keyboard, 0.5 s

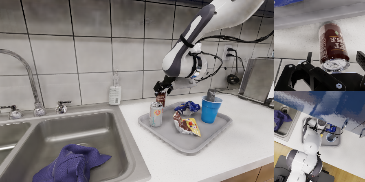R 153 260 746, -24 87 44, -88 0 -47, 86. Camera 473, 0 31 95, 100 -2 0

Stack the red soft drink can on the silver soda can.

> f1
